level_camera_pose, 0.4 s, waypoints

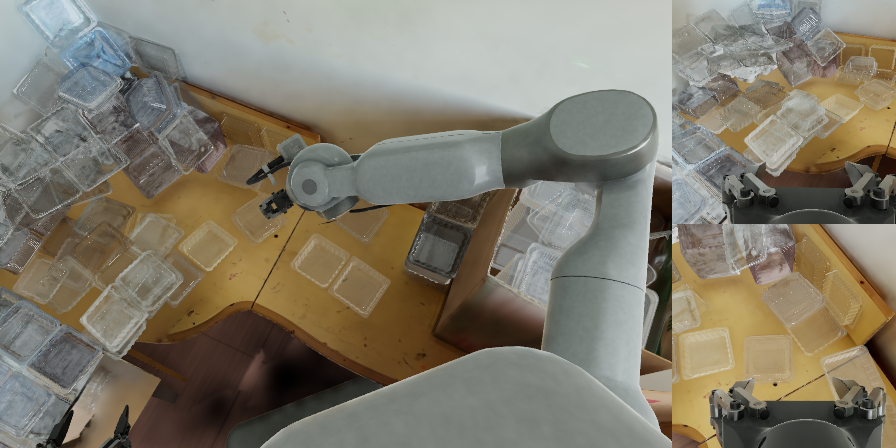R -101 877 478, -28 89 37, 79 0 61, 89. L -387 859 71, -7 56 83, 100 -1 9, 89. Camera 1080, 0 90 43, 100 0 0
R475719370472589537579500561089 L403715268493556583600499509089

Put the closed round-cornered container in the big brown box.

R457750374472591532576500565089
